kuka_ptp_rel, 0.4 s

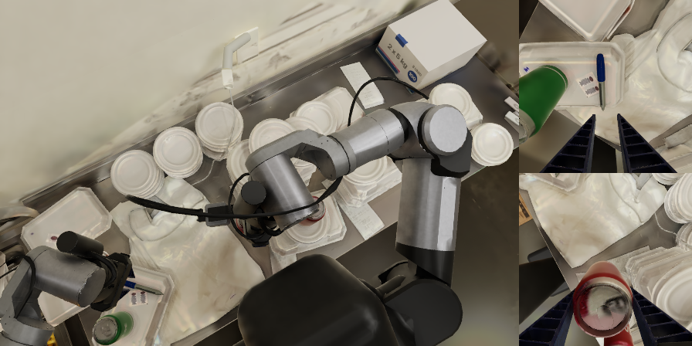R joints -109 -62 63 -121 -110 84 -68, 285 -47 291, 10 23 -97, 92 -38 1, 66. L joints -71 87 -55 -115 99 88 -4, 319 273 185, 0 0 -100, 70 -71 0, 30. Camera 140 10 1059, 29 -16 -94, -49 -87 0

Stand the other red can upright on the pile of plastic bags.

R: PTP_REL {A1 2.70, A2 8.79, A3 3.61, A4 1.80, A5 6.61, A6 -4.24, A7 -4.80}
R: GRIP(54.0)
L: PTP_REL {A1 -3.50, A2 -0.24, A3 3.56, A4 2.12, A5 3.73, A6 5.78, A7 -0.08}
L: GRIP(30.1)
